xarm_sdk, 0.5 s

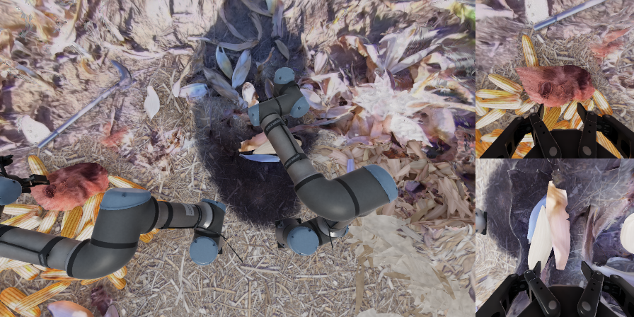R 558 -183 104, -29 -9 -95, 92 25 -31, 87. L 317 860 224, 0 0 -100, 34 -94 0, 74. Camera 214 93 1144, 17 -6 -98, -8 -100 4
right.set_servo_cartesian([557.6, -183.2, 103.8, -162.1, 0.4, 105.5])
right.set_gripper_position(844)
left.set_servo_cartesian([317.1, 860.3, 223.7, -180.0, 0.1, 20.1])
left.set_gripper_position(717)

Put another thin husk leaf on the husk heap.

right.set_servo_cartesian([558.2, -196.1, 78.2, -162.5, 5.0, 98.6])
right.set_gripper_position(578)
left.set_servo_cartesian([317.1, 860.5, 223.9, -179.9, 0.0, 20.1])
left.set_gripper_position(722)
